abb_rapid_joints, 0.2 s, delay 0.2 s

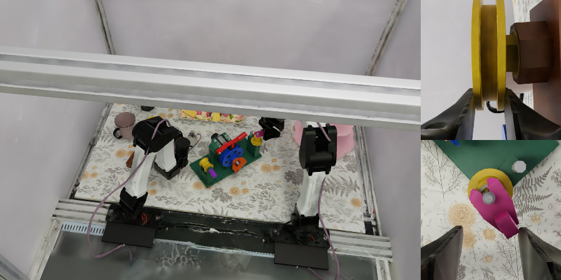R joints 12 105 93 -69 -36 -73, 340 -150 166, 1 61 -79, 100 -2 -1, 46. L joints -33 117 24 77 -62 76, 349 284 82, 87 49 -9, -7 -5 -100, 22. Camera -585 -59 1262, 62 8 -78, 13 -99 0
T_ROB_R: MoveAbsJ [12.4,104.6,93.3,-69.1,-36.5,-72.5], vmax, fine, tool0;
T_ROB_R: g_MoveTo 46.4;
T_ROB_L: MoveAbsJ [-32.9,116.6,23.9,77.4,-62.2,75.5], vmax, fine, tool0;
T_ROB_L: g_MoveTo 21.9;

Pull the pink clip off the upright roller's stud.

T_ROB_R: MoveAbsJ [13.2,103.9,93.3,-68.6,-35.6,-72.0], vmax, fine, tool0;
T_ROB_R: g_MoveTo 32.0;
T_ROB_L: MoveAbsJ [-33.4,119.5,24.4,79.4,-63.4,74.8], vmax, fine, tool0;
T_ROB_L: g_MoveTo 0.0;
